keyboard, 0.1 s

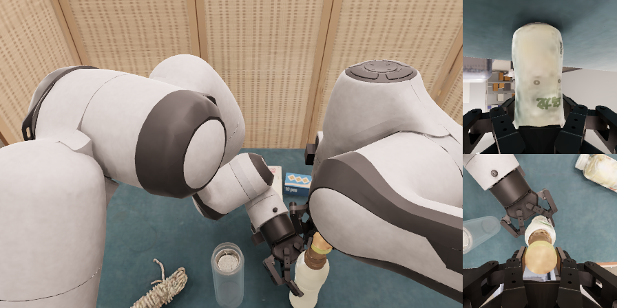R 153 484 298, 0 100 1, 99 0 -11, 37. L 154 659 294, 44 33 -84, 89 -1 47, 49. Camera 750, -1 68 74, 100 2 0

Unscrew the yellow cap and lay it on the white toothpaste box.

R> x36 L> x40
